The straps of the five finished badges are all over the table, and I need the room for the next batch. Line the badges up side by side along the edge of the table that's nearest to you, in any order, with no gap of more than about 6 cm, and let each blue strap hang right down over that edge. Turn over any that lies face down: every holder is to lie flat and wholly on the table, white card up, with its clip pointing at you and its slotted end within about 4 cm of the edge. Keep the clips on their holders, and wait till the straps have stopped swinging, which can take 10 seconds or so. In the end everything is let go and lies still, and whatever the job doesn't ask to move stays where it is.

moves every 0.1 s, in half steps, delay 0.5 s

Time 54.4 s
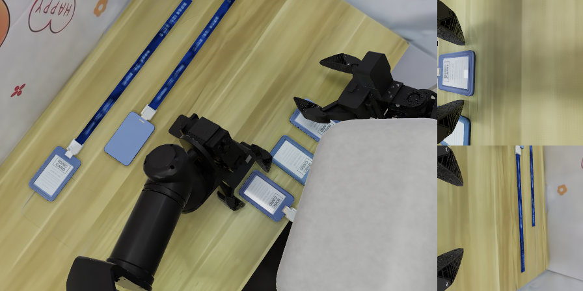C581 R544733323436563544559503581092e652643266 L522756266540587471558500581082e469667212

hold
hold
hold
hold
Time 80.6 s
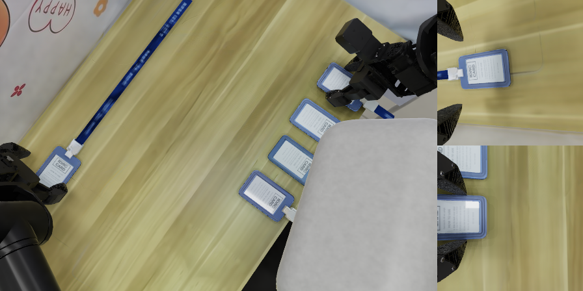C581 R567753327472594520559500581068e650644297 L411744276512597522424494565092e458661198

R499504496500500500515 L496502495
R499502496500500500515 L499500496e493492498
R499500496500500500513 Le492492496
R500500497500500500506 L495500494
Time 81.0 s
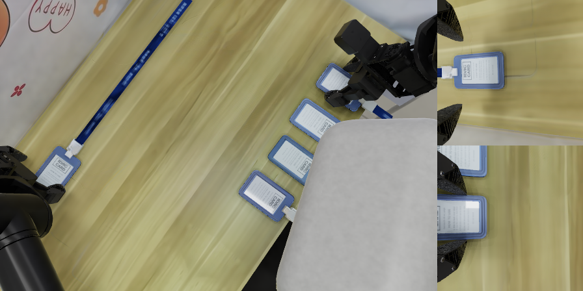C581 R567755327472594520558500581068e650645298 L410745274511598516421499561092e458660201

hold
hold
hold
hold
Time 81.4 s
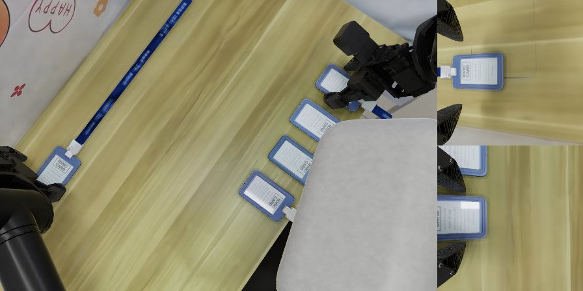C581 R566756327472594520558500581076e650646297 L410745274511598515419500559092e457659203

hold
hold
hold
hold
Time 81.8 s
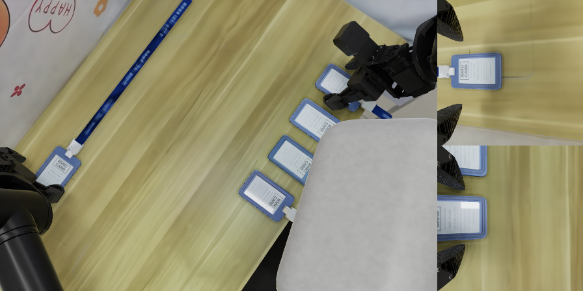C581 R566756327472594520558500581082e650646297 L409745274510599514420500560092e457659202

hold
hold
hold
hold
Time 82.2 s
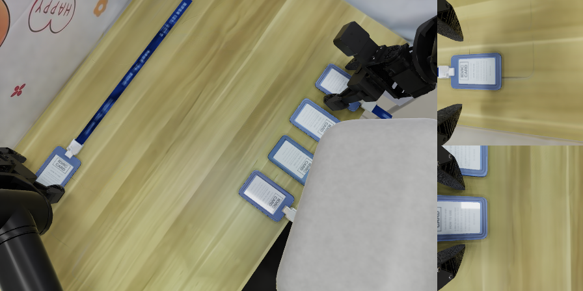C581 R567756327473594520558500581082e650646297 L409745273510599514420500559092e457659202

hold
hold
hold
hold
